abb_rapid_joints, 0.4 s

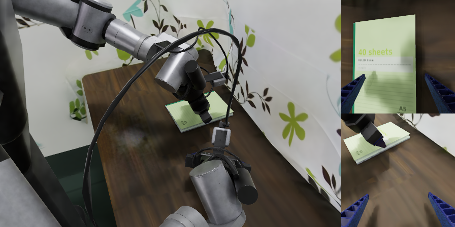R joints -28 -47 33 -81 -94 36 -148, 466 -146 64, 47 67 -57, 82 -58 0, 103. L joints -69 14 -63 -53 32 72 32, 526 56 48, 47 16 -87, 0 -98 -18, 103. Camera 163 -495 702, 28 63 -72, 91 -40 0
T_ROB_R: MoveAbsJ [-28.0,-46.9,32.7,-81.2,-93.6,36.4,-147.8], vmax, fine, tool0;
T_ROB_R: g_MoveTo 102.9;
T_ROB_L: MoveAbsJ [-69.2,13.8,-62.5,-52.6,31.8,71.7,31.6], vmax, fine, tool0;
T_ROB_L: g_MoveTo 103.0;

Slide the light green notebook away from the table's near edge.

T_ROB_R: g_MoveTo 103.3;
T_ROB_L: MoveAbsJ [-70.1,13.6,-63.7,-51.0,33.3,70.3,31.6], vmax, fine, tool0;
T_ROB_L: g_MoveTo 103.2;
